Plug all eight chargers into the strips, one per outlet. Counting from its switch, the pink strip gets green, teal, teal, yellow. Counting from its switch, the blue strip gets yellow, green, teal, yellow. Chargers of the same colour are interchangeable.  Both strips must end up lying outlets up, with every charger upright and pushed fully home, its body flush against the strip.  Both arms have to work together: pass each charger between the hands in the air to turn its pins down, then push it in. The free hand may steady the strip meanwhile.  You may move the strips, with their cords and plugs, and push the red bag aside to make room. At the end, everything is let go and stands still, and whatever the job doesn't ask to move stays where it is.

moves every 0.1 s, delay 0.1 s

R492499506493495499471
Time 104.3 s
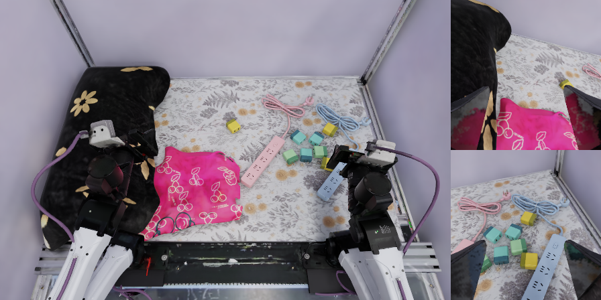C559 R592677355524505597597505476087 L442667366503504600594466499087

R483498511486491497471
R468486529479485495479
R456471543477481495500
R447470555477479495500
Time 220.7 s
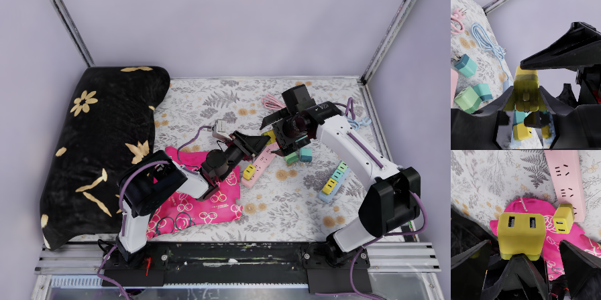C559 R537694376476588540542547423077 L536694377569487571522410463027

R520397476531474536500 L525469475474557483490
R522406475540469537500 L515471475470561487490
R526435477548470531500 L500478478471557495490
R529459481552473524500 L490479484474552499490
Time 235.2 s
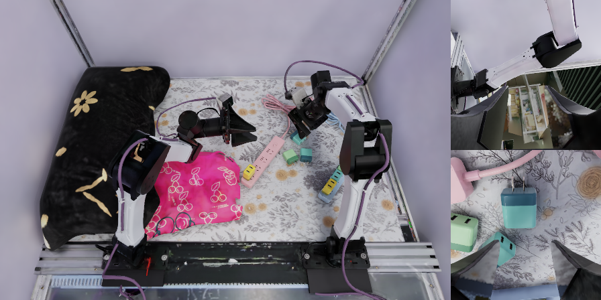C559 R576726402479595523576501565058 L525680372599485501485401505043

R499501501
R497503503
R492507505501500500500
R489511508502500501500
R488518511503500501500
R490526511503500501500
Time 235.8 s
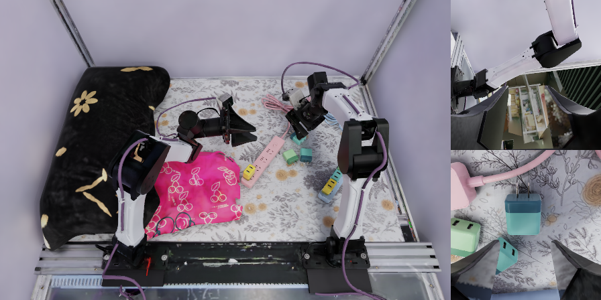C559 R573729404479595523574501567058 L525680372599485501485401505043

R493527506501501500500
R496524503499501500500
R498514502
R499507503
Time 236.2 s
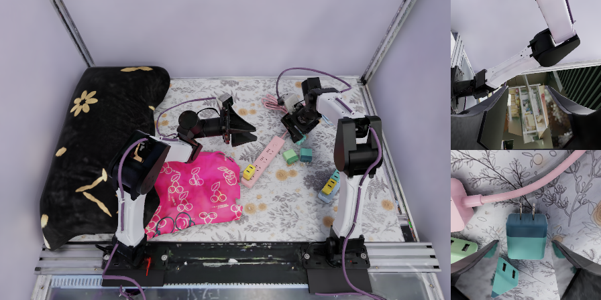C559 R571736404478595521573501568058 L525680372599485501485401505043

R500503502
R500503501
R500503500
R500503499
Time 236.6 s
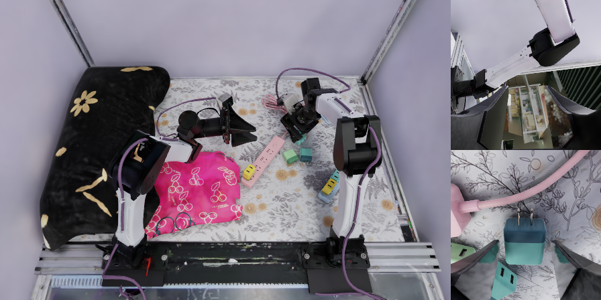C559 R571736405478595522573501568058 L525680372599485501485401505043

R500503499
R500502499
hold
hold
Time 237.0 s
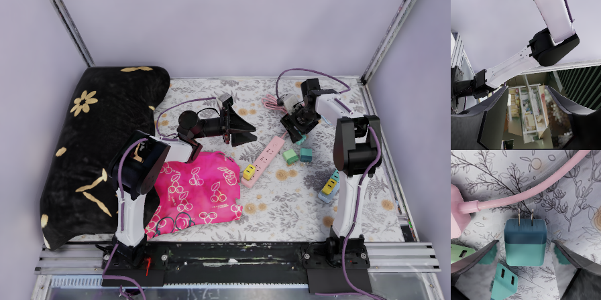C559 R571737405478595522574501568058 L525680372599485501485401505043

hold
hold
hold
R501500499500500499469 L504524503498502509526
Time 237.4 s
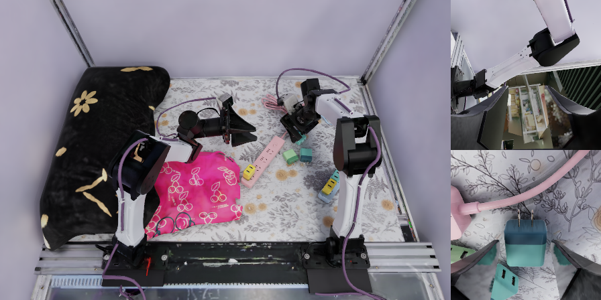C559 R571737405478595523574501567058 L525680372599485501485401505043

R501500499500500499469 L509548505495503519526
R501500499500500500477 L515560506495505524519
R501500499500500500487 L519562505496507526500
R501496493497500499486 L526546501498508519500
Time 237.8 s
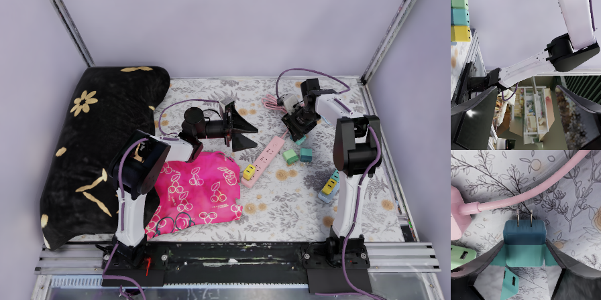C559 R571737405478595523574501567041 L528690374600498500498400509069

R502493488494500499486 L531531497500508513500
R498475485494498500490 L525519494501506507500
R494457483495497501490 L517511494501505504500
R482441473497492503490 L506505498501502502500
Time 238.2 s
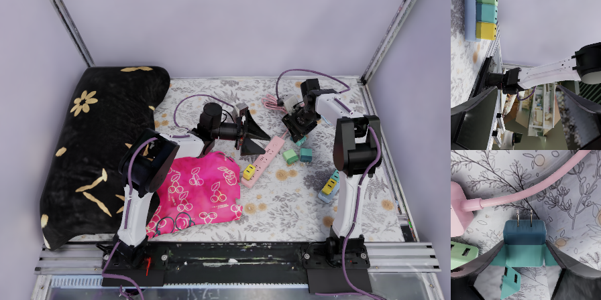C559 R571737403478596519574503567041 L537699373599511493512401510069

R470428467501488506490 L502501503
R461421451502484509490 L501499503
R458421439501481510490 L501499503
R462433427499480510490 L500499503
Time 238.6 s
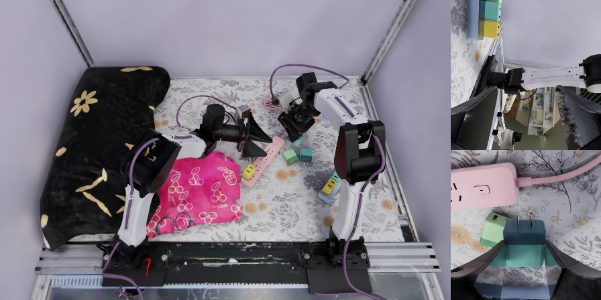C559 R563721394474595516567506574041 L537700372599513492513401511069

R467444422496480509490 L500499503
R471458434496485507490 L500499502
R474464449498490506490
R469474469499494505490
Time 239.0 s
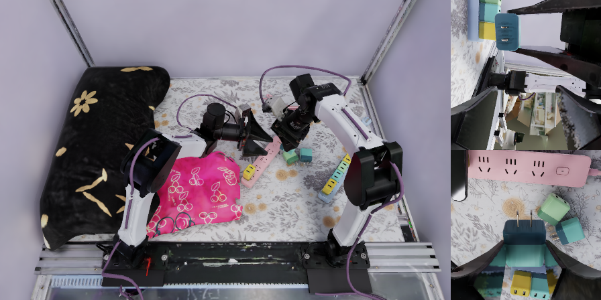C559 R552706376466593511553510584041 L538700372599512492513401509069

R464482481499496504490
R468486490499498504490
R474486496500499503490
R485487501500500503490 L500499500500501500486
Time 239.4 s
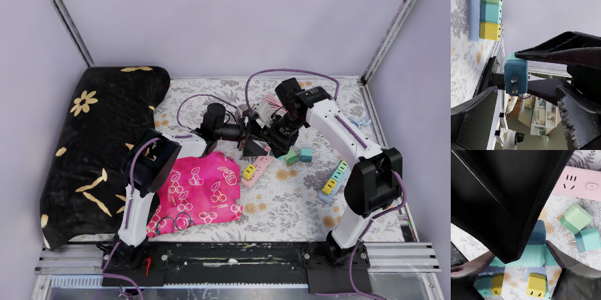C559 R542703369464593508547511587041 L538700373599513492513401509069

R490489502 L500499500500501500486
R494491501 L500499499500501500489
R495490501
R496490501
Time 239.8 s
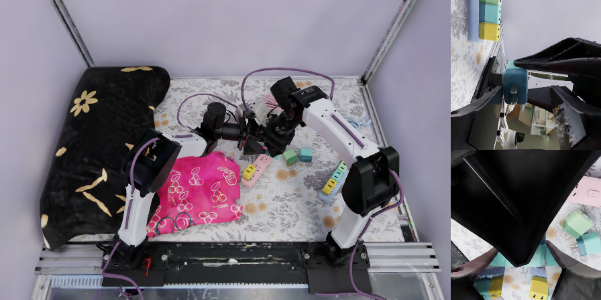C559 R539702370463593508548512587041 L538700373599513492513401508056

R497489501
R497490500
R497490500
R497491500
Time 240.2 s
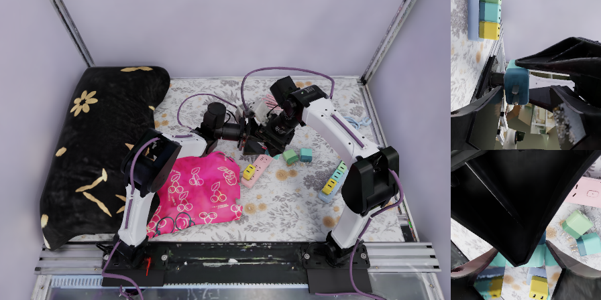C559 R539701370463593508548512587041 L538700372599513491513401509056

R498495499
R499498498
hold
hold
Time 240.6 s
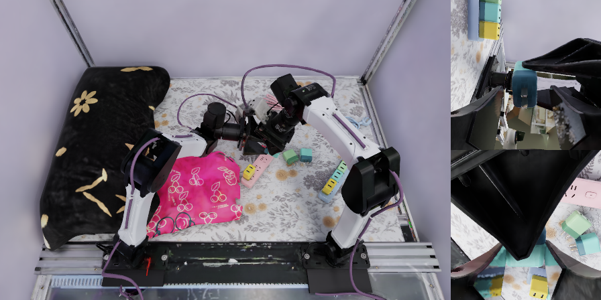C559 R539700370462592508548512587041 L538700372599513491513401508056

hold
hold
hold
L500500500500500500460
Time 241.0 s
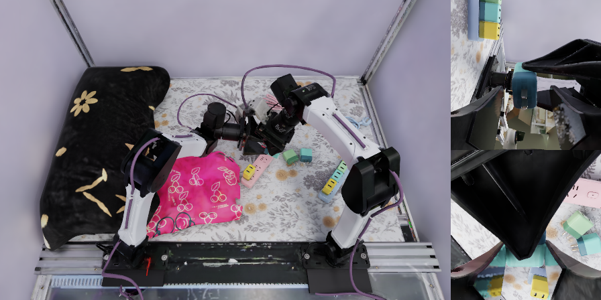C559 R539700370462592507547513587041 L538700372599513491513401508056

L500500500500500500460
L500500500500500500468
L501499500500500499486
L501499500500500499486
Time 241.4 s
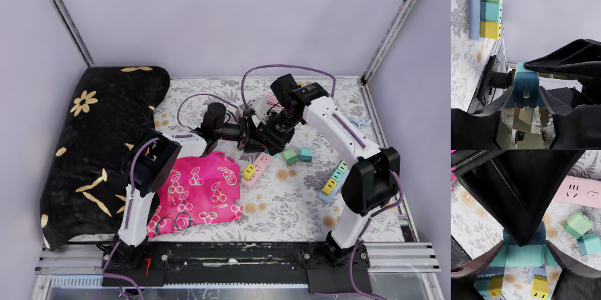C559 R539700370462592507547513587041 L538700372599513491514401508027

L501499500500500499486
R500500501501500500518
R501500501501500500518 L500499501
R503498495498500499516 L499498501
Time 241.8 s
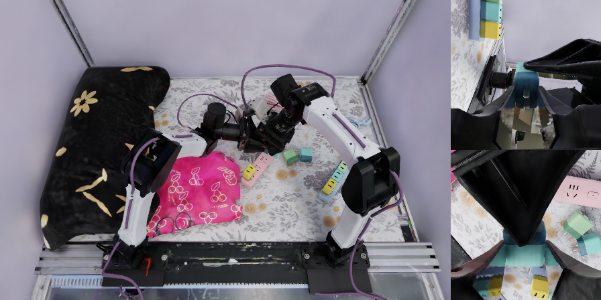C559 R539700370462592507547513587049 L538700372599513491514401508027

R506496489496499499500 L498498501
R503478489493507505520 L493485508502493496490
R501459490491514512520 L487472515504487492490
R496437498490526524515 L474448517506478485490
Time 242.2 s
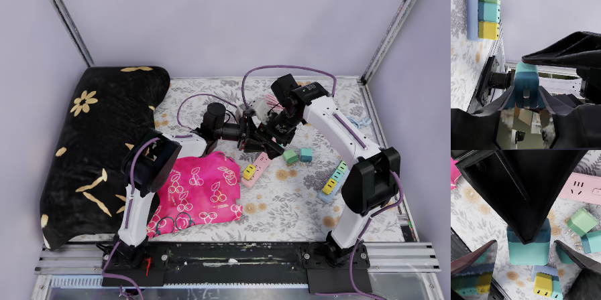C559 R539698368460592506549516586070 L538700372599512492512401509027

R493426503487536533500 L463420520508471478490
R491425504484539541500 L454399512511470473490
R488421504483539546500 L451391505513471470490
R487425503482535550500 L458414498511478475490
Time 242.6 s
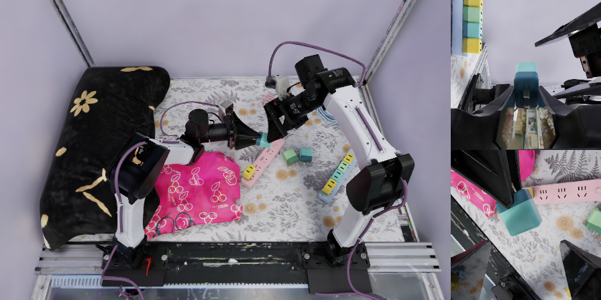C559 R539678373437576516568545558077 L526683375598495518494400507027

R487430504481531552500 L466440495507484481490
R487445502478524552500 L479464500504489488490
R487453504477519551500 L487478503502492493490
R486473497478512543500 L491482505502494495490
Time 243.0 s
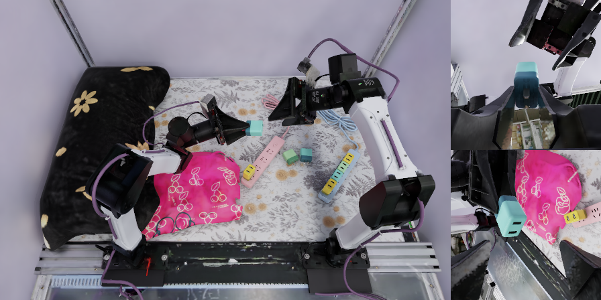C559 R537665374416545529552582522077 L520673373595482527481402502027

R487488489479506535500 L492483504502495496490
R486493493488504524500 L492484503503495496490
R484493501495504515500 L493484503503495496490
R475492506501502508500 L493485502503496497490
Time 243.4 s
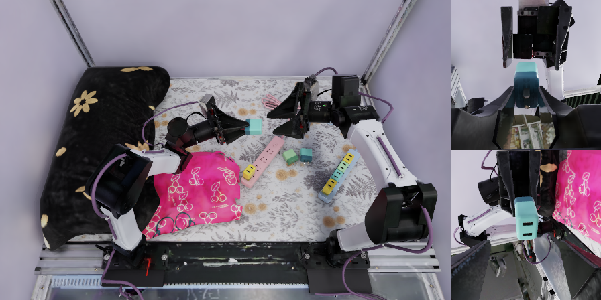C559 R534667373409528529529596498077 L519671374594481529479402501027

R465495505504499505500 L496489501502498498490
R468500502504499502500 L498495501
R477506504502500501500
R489508507501502500479 L501503501
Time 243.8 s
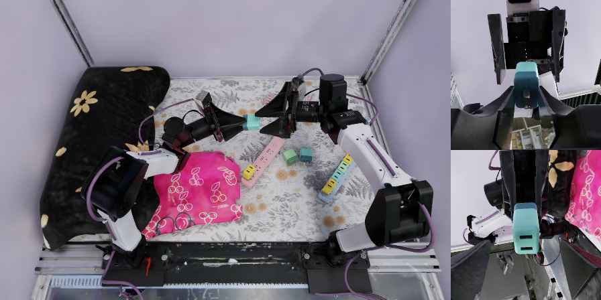C559 R524665371406523525524597501077 L517667374592478531477403498027

R494508507500503499479 L501503501
R496507506501503499485 L501503501
R497506504 L501503501
R498506504 L501503501
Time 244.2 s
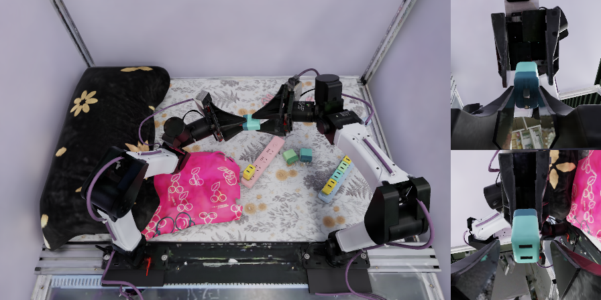C559 R523666372406523525524597500057 L517667374592478531477403498027

R499506504 L501503501
R499507504 L501503501
R499505503 L501503501
R499503502 L501503501
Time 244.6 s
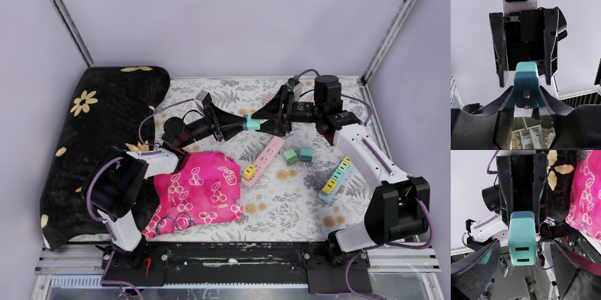C559 R523667373406524526524597500057 L517667374592478531477403498027

L501503501
L501503501
L501503500
L501503500
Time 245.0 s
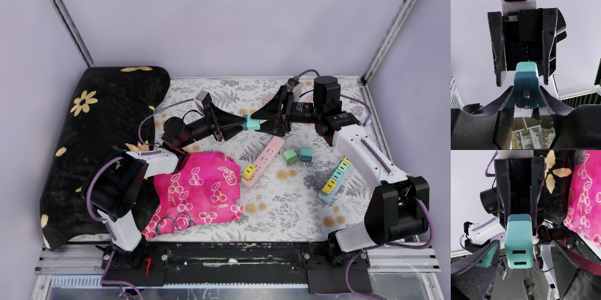C559 R523667374407524528525597501057 L517668374592478531477403498027

L501502500
L501502500
hold
hold
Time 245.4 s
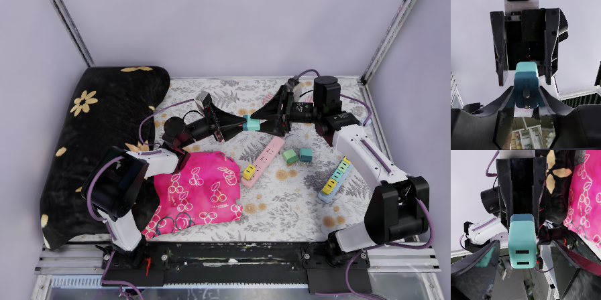C559 R523667374407524528525597501057 L517668374593479531478403499027

hold
hold
R500499500500500500460
R500499500500500500460
R500499500500500500466
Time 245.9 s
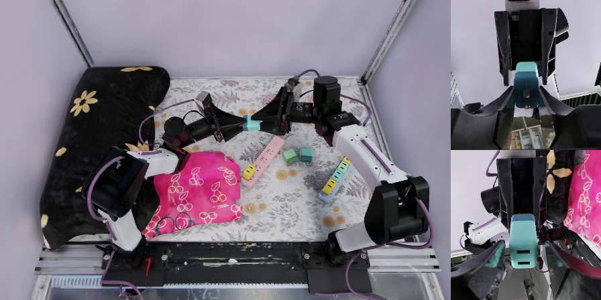C559 R523667374407524528525597501036 L517669374593479531478402499027

R500500500500500500486
R500500500500500500486 L500498500501500499518
R499500500500499500486 L500498500501500499518
R500500500 L500499500501500499516
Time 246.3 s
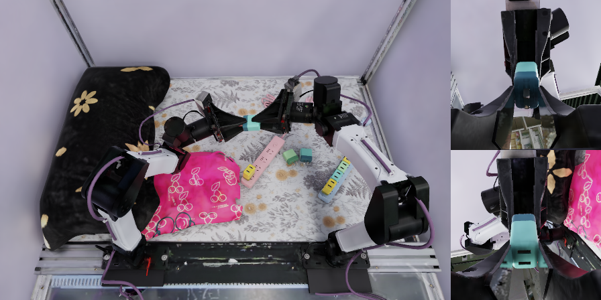C559 R523667374407524528525597501026 L517669374593479531478402499035

L499499499
R503503499498500499490 L494497493502502499500
R505506499496502498490 L488496487504504498500
R510522508486511490490 L472503484502502499500
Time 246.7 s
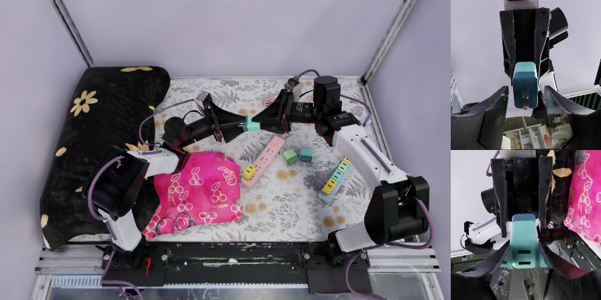C559 R523668373407524528525597500026 L517668374593478530477403499043

R513538518477521482490 L457511483500500500500
R513557523469528469490 L460511486499498501500
R511569525465531460490 L471499488
R515575514465530451490 L488492487504501499500
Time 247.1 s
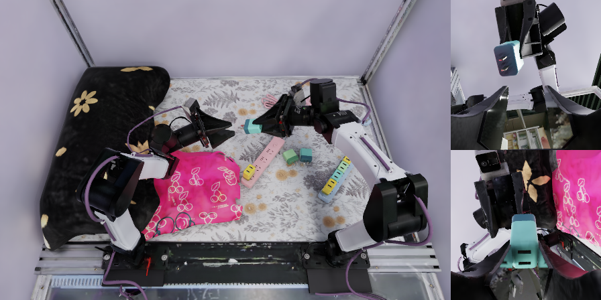C559 R524678377418545535538589477026 L507673373592480533478402501043

R524579501466528445490 L495495488503502499500
R541571488471525438490 L498498489
R553560480476522434490 L498498490
R547542482484515442490 L498498491
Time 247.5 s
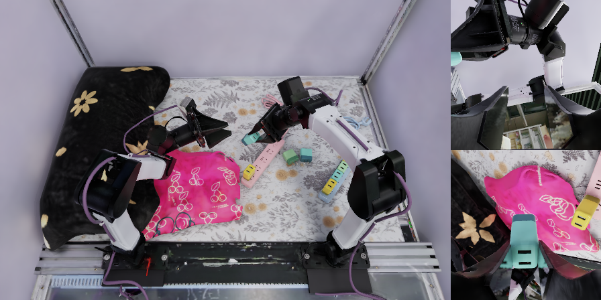C559 R527701379464590527568544441027 L505671372592478531477403499043

R537529486491509450490 L498499492
R520523492495504466490 L498499493
R507521496498501478490 L499497495
R505517497499500486490 L500498497
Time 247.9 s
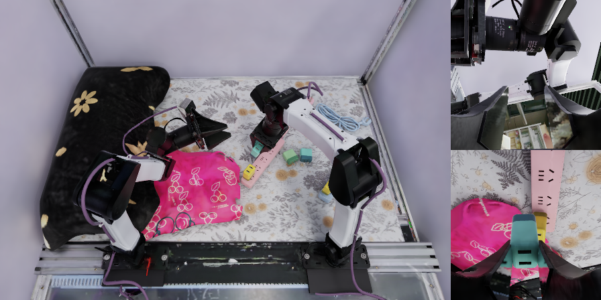C559 R530710375499598520577513438027 L504671370593478531477403499043

R505512498499501491490
R507507499499501493490
R507505499499502494490
R507505499499502494490
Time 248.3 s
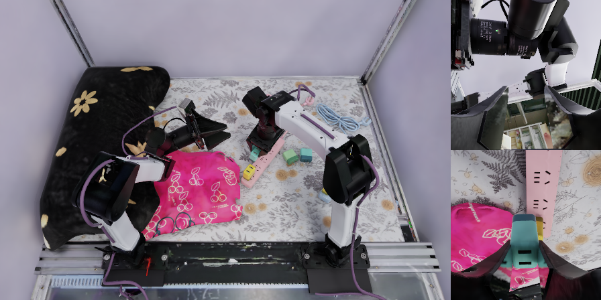C559 R529713374502598519579510439027 L504671370592477531477403498043

R507503499500502495490
R508502500500502495490
R508502500500502495490
R508502500500502495490
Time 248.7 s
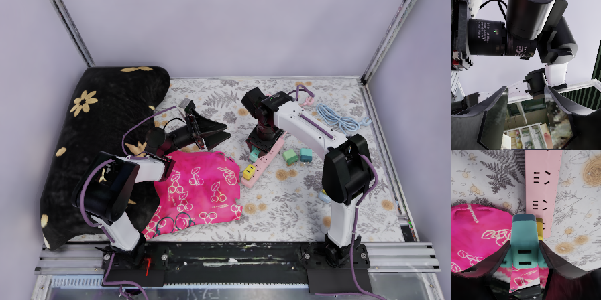C559 R529713374503598519579509439027 L504671370592477531477403498043

R507501499500502496490
R506501499499501497490
R504501498
R502501498
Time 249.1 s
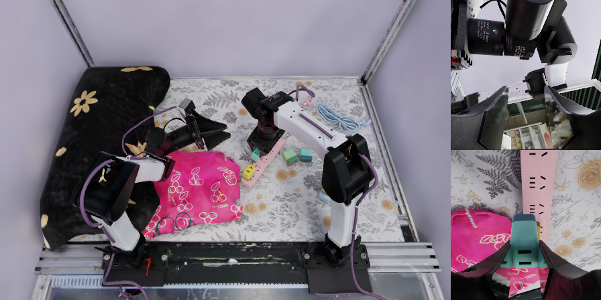C559 R530714374507598519578507438027 L504671370592477531477403498043

hold
hold
hold
R499499501
R499499501
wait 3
R499502500
R498505500
R498513498497499499490
R497520496496499497490
R497523494495499497490
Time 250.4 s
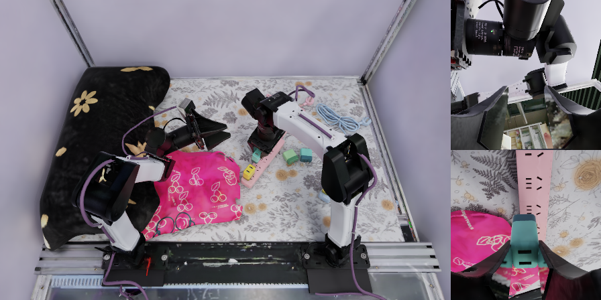C559 R531715374508598518578505438026 L504671370592477531477403498043

R498520494496499497490
R499512495
R500508497
R501507497
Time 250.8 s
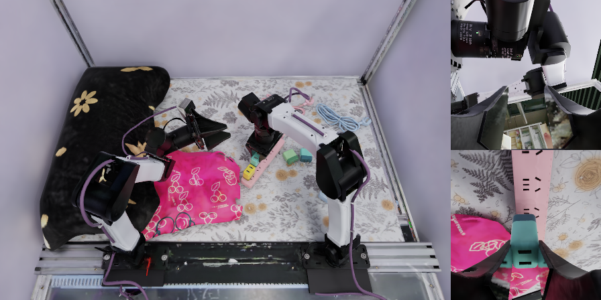C559 R530719373510598514579501438026 L504671370592477531477403498043

R501507497
R501507497
R501507497
R500506498
R499503500
R499501501
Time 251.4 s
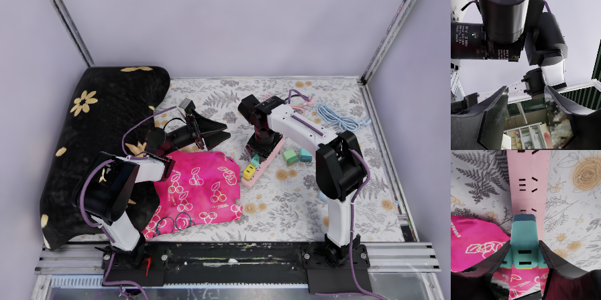C559 R530720372511599513579500438026 L504671370592477531477403498043

hold
hold
hold
R501504499499499500490
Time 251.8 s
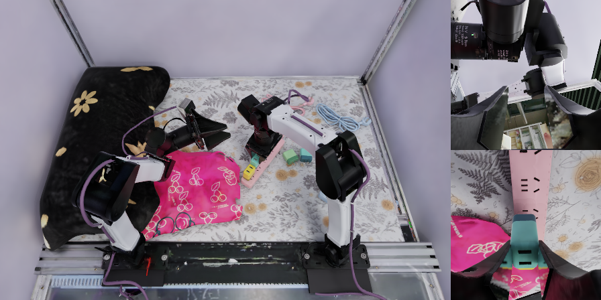C559 R530721372511598514579500438026 L504671370592477531477403498043

R501507499498500499490
R501509498497499499490
R501509498497499498490
R501508498497500499490
R501507498497500499490
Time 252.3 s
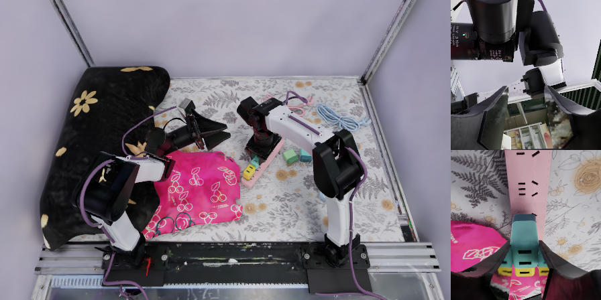C559 R530724372512599512579498438026 L504671370592477531477403498043

R501509498
R501510498499499500490
R504515495497499498490
R507522491495499496490
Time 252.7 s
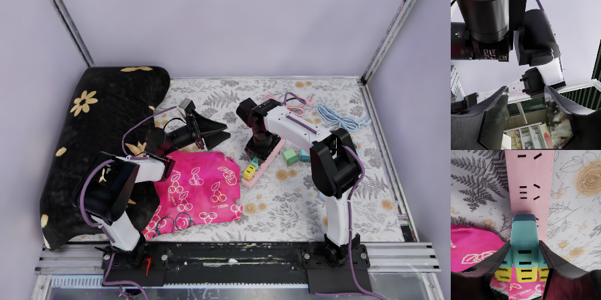C559 R530725372513599511579497438026 L504671370592477531477403498043

R510527488493499495490
R512531486491499494490
R513532484490499493490
R515536481489500491490
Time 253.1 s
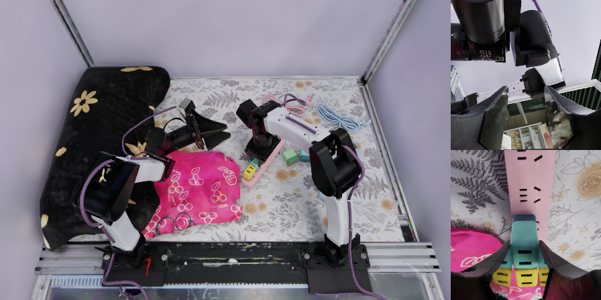C559 R530727372513599511579497438027 L504671370592477531477403498043

R515536481489500492490
R515535482489500492490
R514534483489499492490
R514534482489499492490
R514534482489499492490
R515535482489500492490
R514534482489500492490
R514534483489499492490
R507516491494500496518
R500498500499500499518
R504495494496500497516
R504480493497499498500
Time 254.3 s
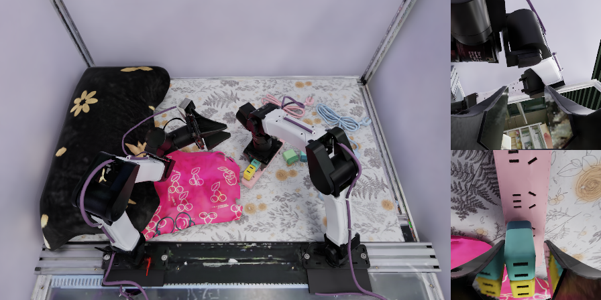C559 R531730371515599508579493438043 L504671370592477531477403498043

R510464497496491499514
R516452500494484499514
R535454516491476501510
R555463527488471502500
